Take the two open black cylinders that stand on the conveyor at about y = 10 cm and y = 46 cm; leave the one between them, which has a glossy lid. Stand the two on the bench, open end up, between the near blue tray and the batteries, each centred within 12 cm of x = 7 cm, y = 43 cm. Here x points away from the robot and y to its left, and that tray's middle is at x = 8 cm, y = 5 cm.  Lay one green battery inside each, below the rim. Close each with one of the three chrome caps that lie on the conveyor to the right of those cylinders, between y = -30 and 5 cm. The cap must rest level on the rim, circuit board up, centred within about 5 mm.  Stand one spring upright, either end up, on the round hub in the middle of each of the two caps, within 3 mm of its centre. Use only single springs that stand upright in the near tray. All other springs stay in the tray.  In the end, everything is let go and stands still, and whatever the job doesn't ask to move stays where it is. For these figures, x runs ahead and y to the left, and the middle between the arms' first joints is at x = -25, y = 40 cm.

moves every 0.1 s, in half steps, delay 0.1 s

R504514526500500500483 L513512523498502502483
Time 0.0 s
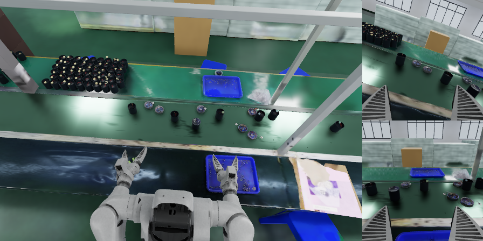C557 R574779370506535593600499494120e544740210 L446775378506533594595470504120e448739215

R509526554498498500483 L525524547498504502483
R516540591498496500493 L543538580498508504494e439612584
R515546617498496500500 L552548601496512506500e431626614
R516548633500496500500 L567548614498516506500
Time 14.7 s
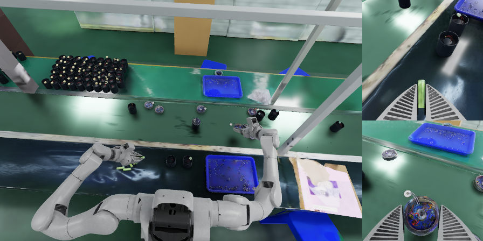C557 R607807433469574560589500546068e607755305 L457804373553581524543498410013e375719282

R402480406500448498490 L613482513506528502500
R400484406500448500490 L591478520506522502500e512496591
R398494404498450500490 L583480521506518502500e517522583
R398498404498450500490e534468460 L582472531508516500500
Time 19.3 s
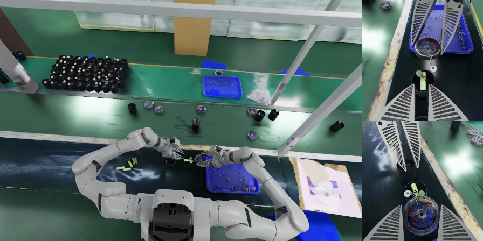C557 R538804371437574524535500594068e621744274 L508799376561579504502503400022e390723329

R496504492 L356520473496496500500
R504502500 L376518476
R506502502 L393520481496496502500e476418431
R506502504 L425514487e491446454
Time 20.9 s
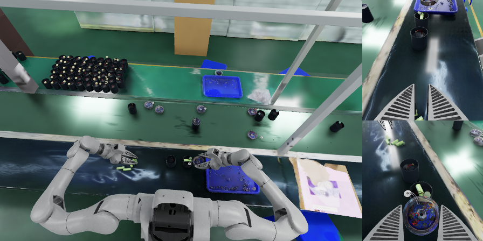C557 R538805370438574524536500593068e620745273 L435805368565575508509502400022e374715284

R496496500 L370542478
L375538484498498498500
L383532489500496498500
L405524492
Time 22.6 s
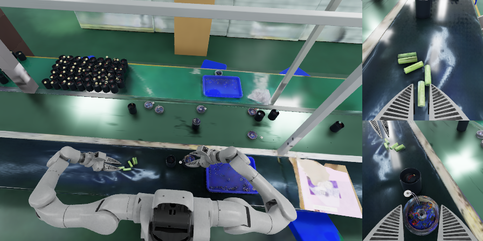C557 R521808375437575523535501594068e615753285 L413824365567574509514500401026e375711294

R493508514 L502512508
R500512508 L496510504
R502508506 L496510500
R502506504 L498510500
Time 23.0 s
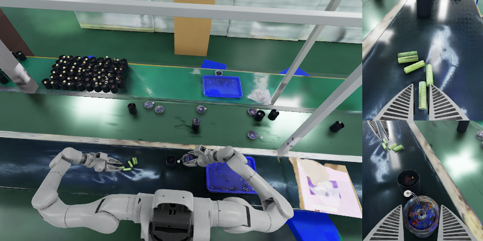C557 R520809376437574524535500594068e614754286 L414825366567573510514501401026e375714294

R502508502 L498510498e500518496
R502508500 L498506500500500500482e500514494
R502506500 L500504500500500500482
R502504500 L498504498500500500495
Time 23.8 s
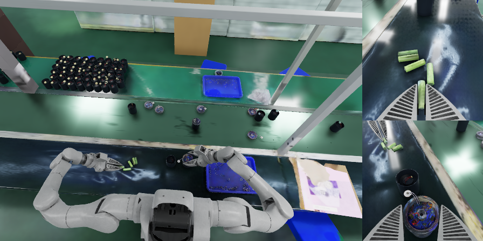C557 R520810376437574524536500593068e614754286 L414827366568573510514501401012e375715293

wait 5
R500500500500500500521 L500474500
R500500500500500500521 L500448500
R500500500500500500515 L526436494
L547436487494504500500
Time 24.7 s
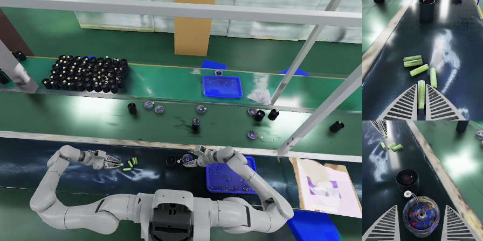C557 R520810376437574524536500593087e614754286 L414816369567573512514504401012e375711291

R500470500 L585446485492506498500
R500440500 L610454493494508498500
R541440514500510500500 L623462504498508500500
R582454531500522500500 L625466510500506500500
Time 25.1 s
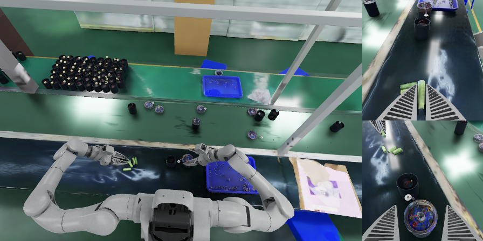C557 R524800380438574528539498592088e615753286 L433805369568573507509501400012e374705289

R610488527496528500500 L625478510500506500500
R622504529496532500500 L627484514500506498500
R624512528494534502500 L605492512e511484551
R622510531494534502500 L583496511500504500500e509496544
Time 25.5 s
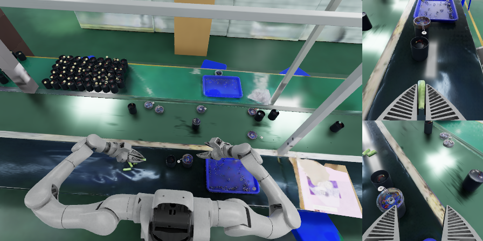C557 R549797389447574541559497581088e617750280 L457804370568573503505500400012e376702295

R624510532496534502500 L567488520
R626510536496534502500 L560478530506502500500
R631518540496536502511 L556480527
R633516546498538500511 L554474533506502500500e499530522
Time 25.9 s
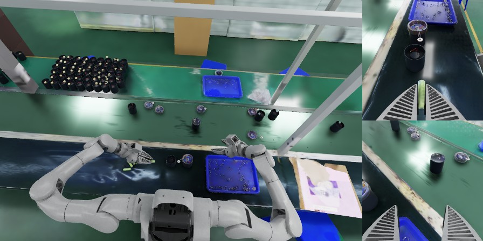C557 R575798397457574552576500564092e617751276 L468806369567574501503498400012e377705302

R633520546500536500506 L568476532506502498500e499564524
R633520548500536500500e499502510 L587474539508504498500
R631524550500536500500e499502516 L582476531506504498500
R627524550502534502500 L570474530506502496500e516568529
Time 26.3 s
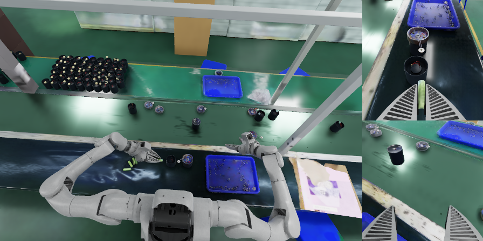C557 R604804406473575560591499542098e615753278 L482805373567574500501499400012e378715306

R621530549502532502500 L539484516e511544511
R623532549500534502500 L520492503
R623528550500534502500 L504496502
R619524551502532500500
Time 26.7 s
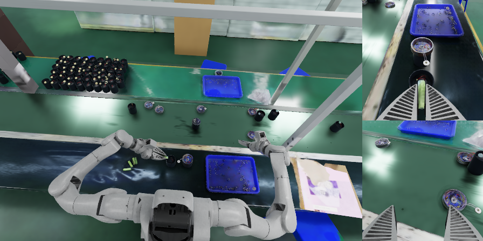C557 R629811415487575565598500520098e614754284 L487803375568573501501501400012e379722309

R591516542502524500500
R566510534502518500500
R533502520502510500500
R509496509
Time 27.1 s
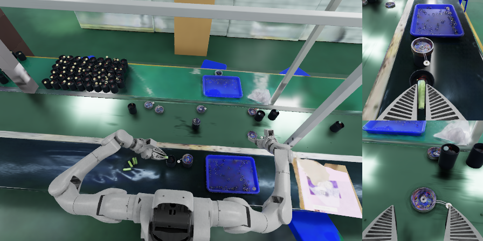C557 R644814421496575567600500506098e612755291 L487803375568573501501501400012e379722309

R498498504
hold
hold
hold
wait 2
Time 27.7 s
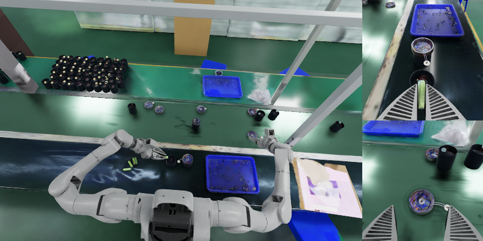C557 R644814422496574567600500506098e611755294 L487803375568573501501501400012e380723310

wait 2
R499516520 L524506499
R499530542 L546510499
R500530560 L553508507
R500528564 L549506511
R499524550504500502489 L531510510
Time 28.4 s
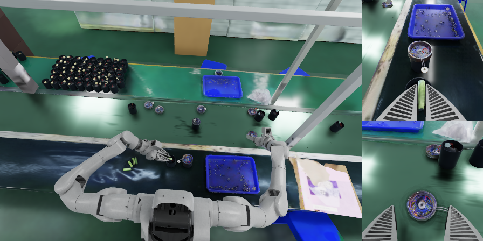C557 R643823430497575566600499506098e609756300 L496806373568573500500499400012e382728313

R498518534504500502489 L513514509
R497516518502500500495 L500516508
R497514508 L498516506
R500510504 L498516504
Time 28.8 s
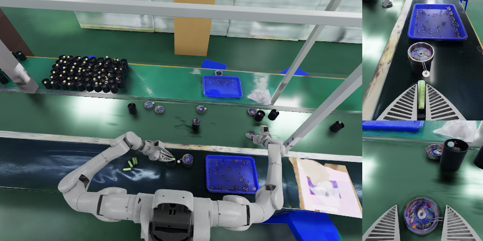C557 R643827434496574567600500506086e606756305 L497808374568573500500500400012e383730314

R500508504 L498516504
R498504504 L496520504
R498504504 L496526504
R500502502500500500475 L498518504502500502511
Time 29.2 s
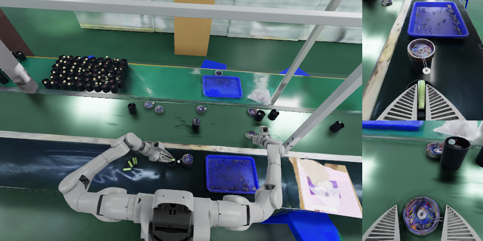C557 R643829435496574567600500506086e606756306 L497812374568573500500500400012e384731314

R500500502500500500475 L500506504502500502511
R500500500500500500490 L500500504502498500508
R498500500500500502492 L498502504
R498500500500500502492 L498502502
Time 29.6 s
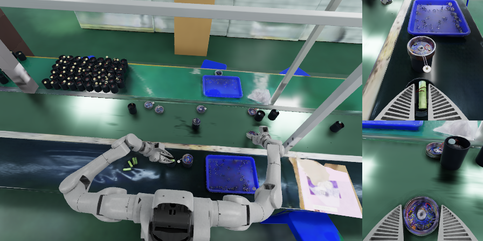C557 R643829435496574567600500506069e606756306 L497813374568573501501501400022e384732314

R498498500500500500492
hold
hold
hold
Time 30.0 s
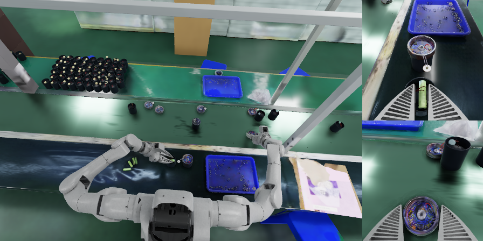C557 R643828435496574567600500506069e606756306 L497813375568573501501501400022e384731314

R496472496 L498474502
R490442495 L498448500
R459424481502488500490 L474442496498496502500
R428424466500478500490 L448446495498492502500
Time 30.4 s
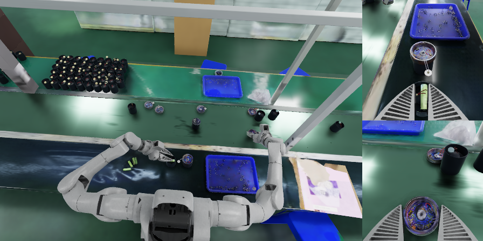C557 R639818434495574567600500508069e608755303 L495804376568573503503502400022e382727311

R397448448498470500490 L417476489496488504500
R380466441498464500490 L401502486496484506500
R372482434498460500490 L405514480494484506500e481476423
R372482434498460500490 L412522471492486506500e489510425
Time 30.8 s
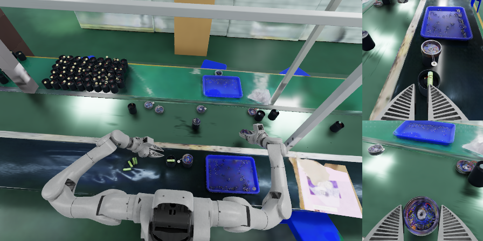C557 R617809424479574564595500532069e613753292 L478797378566574512513505401022e377717300

R372480436500462500490 L406522470490482503500
R372476438500462500490 L390518475490480503500
R368480436498460500490 L384518473490478503500
R370478438500460500490 L386512477492478502500
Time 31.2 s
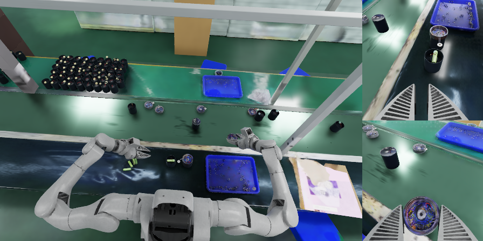C557 R591805412463574556583500556069e617751284 L456797377562576519526503404022e375718285

R370478438500460500490 L413510479494484502500
R370482438500460500490 L439510484496488502500e498478464
R368490438500460500490 L469506492498494500500e495468484
R366492438500460500490 L491512487
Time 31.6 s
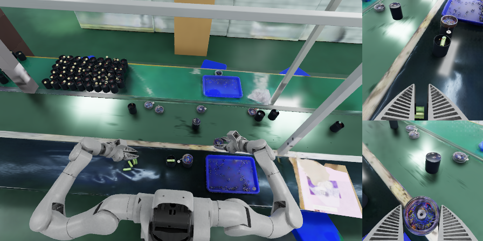C557 R565802399449574543564500576069e619748283 L443797375559578523535502406022e375718276

R368492442500460500490 L500506494
R368490444502460500490
R373488448502462502490e490508537 Le496478504
R375490450504462500490e485516545 Le496474504
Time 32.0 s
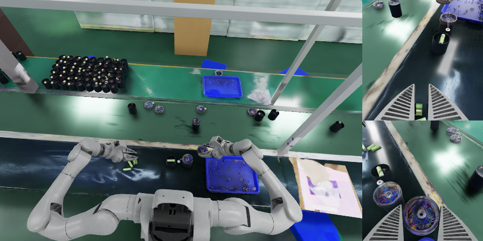C557 R538803385439575526541502591069e618748288 L443797375559577523535501406022e374715275

R377488455504464500490 L500506494
R381486459504464502490
R410484473506472502490
R433482486506480502490
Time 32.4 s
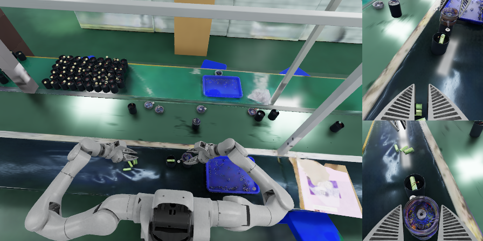C557 R515803375434574511518501598069e615751296 L443798374559578522535501406022e374713276

R466488494504490500490
R490490503 Le498486504
Le498486502
L500504496
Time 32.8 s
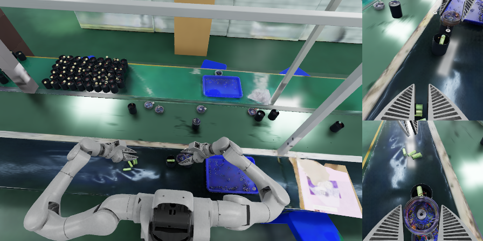C557 R511802374433574509514500599069e613752299 L443798374559578522535501406022e374712276

hold
hold
hold
hold
hold
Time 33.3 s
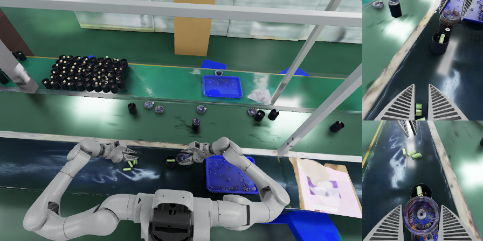C557 R511802374434574509514500599069e612753300 L443798374559578522535501406022e374711276

hold
R474506504
R448512507
R429508512
R423506515
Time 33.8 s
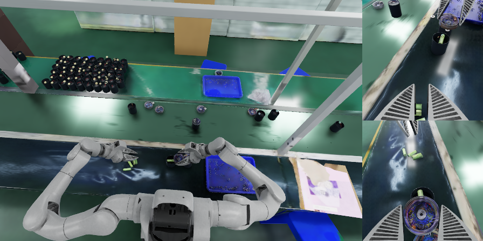C557 R502805374434575509513500599069e608756303 L443798374559578522535501406022e374711276

R439508514
R455510513
R477514509
R488516505
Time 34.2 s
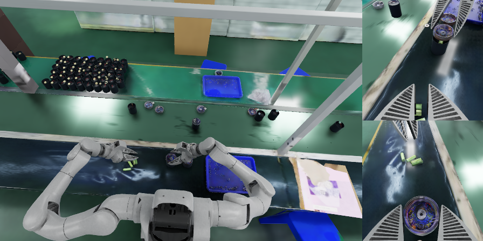C557 R493807376434574509513500599069e601759308 L443798374559578522535501406022e374711276

R496514502
R498512500
R500512498
R500510498
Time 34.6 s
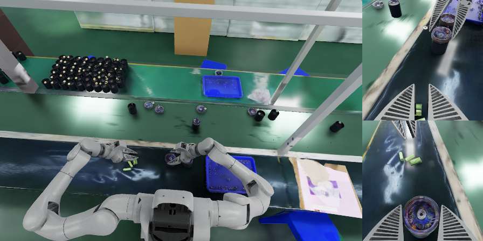C557 R492809377434574510514499599069e600760308 L443798374559578522535501406022e374711276

R500508498
R502506498
R502504498
R500504498
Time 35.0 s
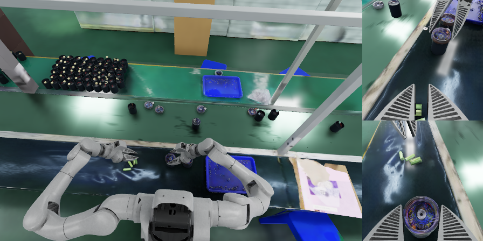C557 R492810376434574510514499599069e600760307 L443798374559578522535501406022e374711276

hold
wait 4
R500500500500500500521
R500500500500500500521
R500500500500500500514
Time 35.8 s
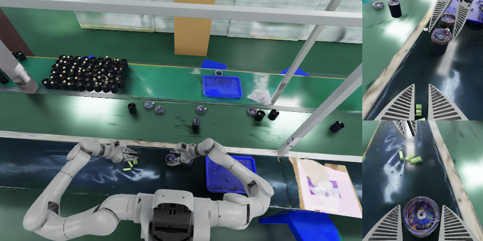C557 R492810376434574510514499599086e600760307 L443798374559578522535501406022e374711276

hold
hold
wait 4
R500472500
R500442500
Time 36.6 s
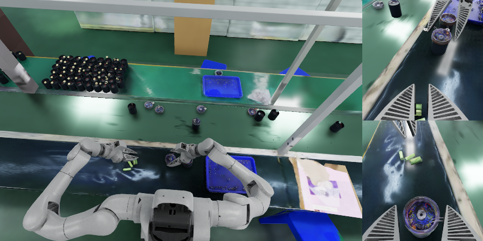C557 R493810376434575510514500599087e601760307 L443798374559578522535501406022e374711276

R539436490500508502460
R579448477500516502460
R605488453496520498460
R609508445494522498483
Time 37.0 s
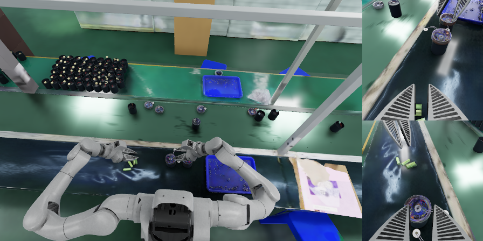C557 R506797376434573518524497597034e607757299 L443798374559578522535501406022e374711276

R603518444494520498493
R590520440492518498500
R588520440492518500500
R587522443494518500500e512474371
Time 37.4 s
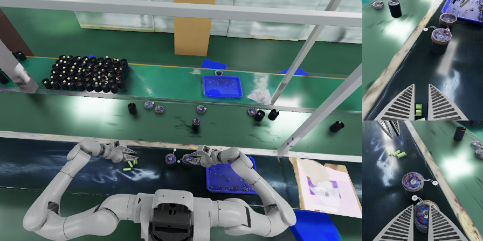C557 R528796371439574529540496592026e614753276 L443798374559578522535501406022e374711276

R594536436492518502500e497476358
R602542436492522502500
R612556437492526502500
R613560441494526502500
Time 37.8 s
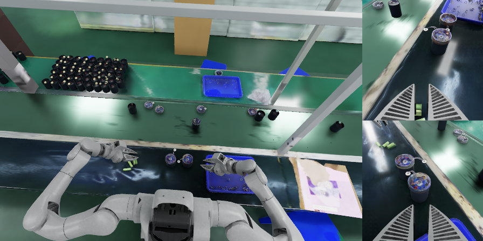C557 R550802362444574538553497585026e612749251 L443798374559578522535501406022e374711276

R609566445494524502500
R605566451496522502500
R582552465498518502500
R560538472498514502500
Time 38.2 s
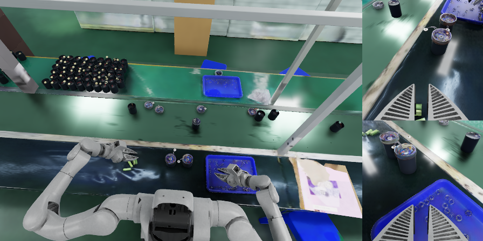C557 R571814354449574544565499576026e604746233 L443798374559578522535501406022e374711276

R531518486498508500500
R512504495
R504498500
R504498502
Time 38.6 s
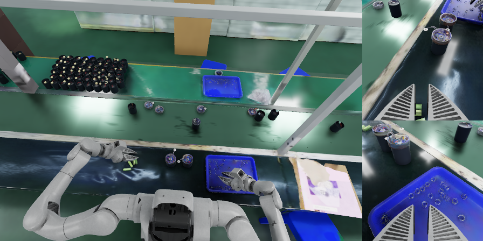C557 R574816352451574545568500573026e601746230 L443798374559578522535501406022e374711276

hold
hold
hold
hold
hold
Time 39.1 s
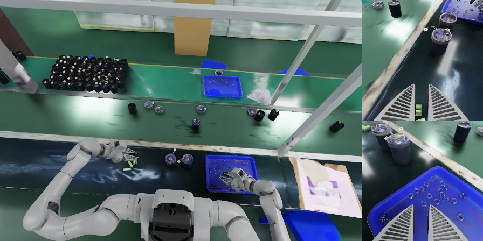C557 R575816352451574545568500573026e602746231 L443798374559578522535501406022e374711276

hold
R485514519
R470528540
R471532544
R481530541
R491528525
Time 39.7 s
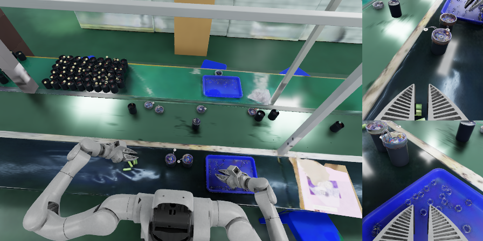C557 R569822358451574545568501573026e603749235 L443798374559578522535501406022e374711276

R499522512
R498518504
R498512504
R500508504
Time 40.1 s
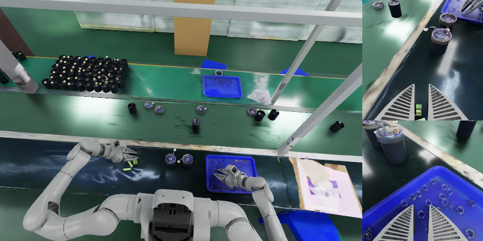C557 R569826360451575545568500573026e603751237 L443798374559578522535501406022e374711276

R500508502
R498506502502500500482
R498502502502500500482
R498502500500500500495
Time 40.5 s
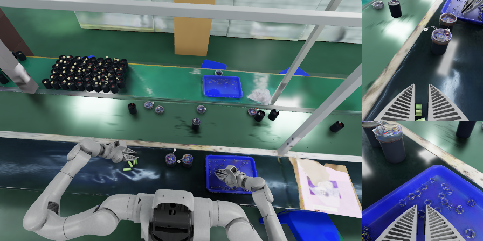C557 R569827360451574546568499573012e603751237 L443798374559578522535501406022e374711276

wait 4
R500500500500500500504
R498470500
R496438500
R458416505500484502500
